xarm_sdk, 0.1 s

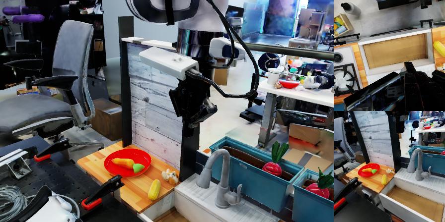R 476 -234 338, -6 5 -100, 14 99 4, 0. Camera 84 -574 610, 63 66 -40, 72 -69 0
arm.set_servo_cartesian([475.7, -234.2, 337.6, 177.8, -3.6, 172.2])
arm.set_gripper_position(0)

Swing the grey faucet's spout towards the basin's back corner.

arm.set_servo_cartesian([516.6, -252.9, 290.6, 178.4, -2.1, 169.6])
